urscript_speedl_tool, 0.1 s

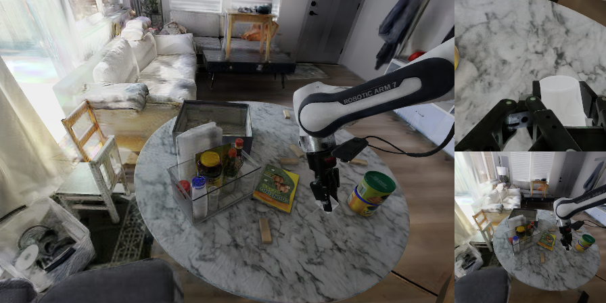R 339 503 398, 32 80 -51, -72 -15 -68, 44. Camera 596, 5 63 77, 100 -7 0

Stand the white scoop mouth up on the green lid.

speedl(in_tool([0.121, -0.120, -0.156, 0.26, -1.11, -0.44]), a=5)
rq_move(242)
